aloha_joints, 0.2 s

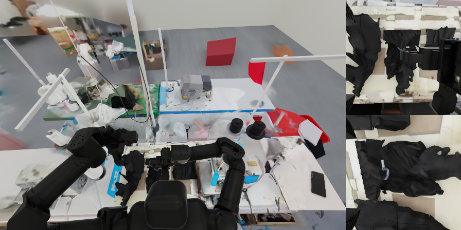R joints 78 -151 -92 -125 5 6 79, 333 62 181, 21 23 -95, -4 97 22, 94. L joints -14 141 28 -118 75 36 -81, 302 204 404, 3 -21 -98, -100 1 -4, 94. Camera -52 -39 1123, 66 0 -75, -4 -100 -3
[-0.248, 2.465, 0.490, -2.057, 1.311, 0.629, -1.413, 1.00, 1.355, -2.636, -1.603, -2.187, 0.085, 0.110, 1.387, 1.00]

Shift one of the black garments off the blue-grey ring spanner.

[-0.248, 2.465, 0.490, -2.057, 1.311, 0.629, -1.413, 1.00, 1.390, -2.789, -1.447, -1.970, 0.118, 0.015, 1.325, 1.00]
